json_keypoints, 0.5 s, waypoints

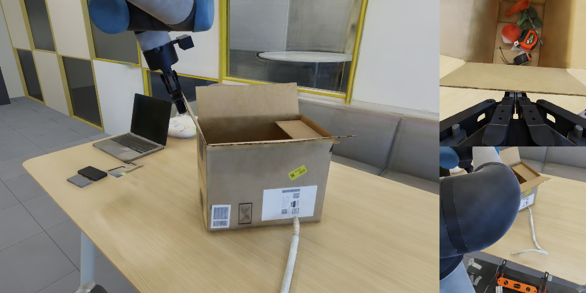R 506 397 337, 26 -16 -95, -52 -85 0, 1. Camera 42 -190 538, 66 64 -39, 69 -72 0
{"arm": {"points": [474.8, 415.9, 451.2, 511.1, 405.6, 336.8, 500.0, 387.5, 336.9]}}

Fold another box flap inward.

{"arm": {"points": [592.1, 336.8, 420.7, 597.7, 344.3, 300.7, 587.2, 327.3, 300.8]}}
